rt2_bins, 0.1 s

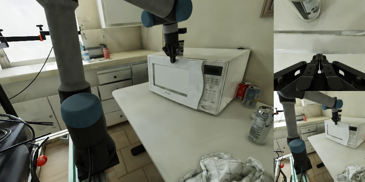R 532 219 302, 17 5 -98, 26 -97 0, 1. Camera 28 -392 469, 35 84 -42, 90 -42 -9

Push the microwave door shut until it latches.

0 129 128 128 128 128 128 254
